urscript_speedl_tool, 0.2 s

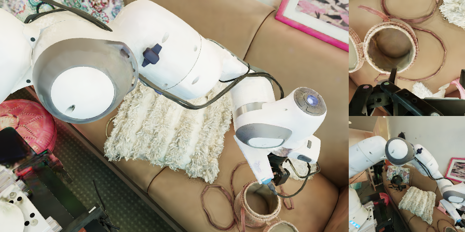R 262 767 361, -2 100 6, -34 -6 94, 89. Camera 995, 0 81 58, 100 0 0

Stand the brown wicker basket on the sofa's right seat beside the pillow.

speedl(in_tool([-0.003, 0.000, 0.000, 0.00, 0.00, 0.00]), a=5)
rq_move(1)
